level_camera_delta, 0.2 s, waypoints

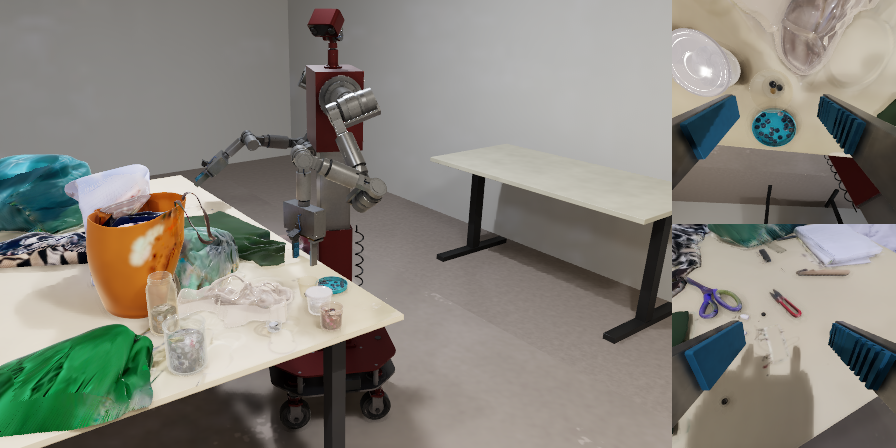R -613 735 2569, -75 65 -13, -17 0 99, 74. L -95 715 1665, -1 100 -1, -67 0 74, 73. Base. Head 51 47. Camera 843, 0 34 94, 100 0 0

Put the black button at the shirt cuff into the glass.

done
